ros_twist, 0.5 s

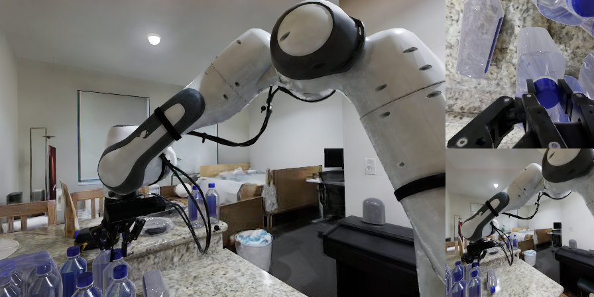R 647 205 173, 20 0 -98, 1 100 0, 30. Camera 30 413 444, 71 -70 1, -70 -71 -2

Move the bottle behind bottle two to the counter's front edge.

twist: {linear: {x: 0.001, y: -0.003, z: 0.164}, angular: {x: 0.00, y: 0.00, z: 0.00}}
gripper: {position: 0.029}
